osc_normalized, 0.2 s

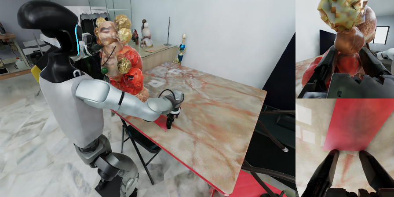R 291 -281 336, -3 6 -100, 99 15 -2, 44. L 297 155 671, 23 -90 36, -97 -23 3, 43. Camera -192 -468 854, 67 46 -58, 57 -82 0

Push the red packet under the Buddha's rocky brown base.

[-0.002, 0.068, -0.003, 0.076, 0.017, 0.008, -0.16, 0.002, -0.003, 0.000, 0.000, 0.000, 0.000, 0.35]
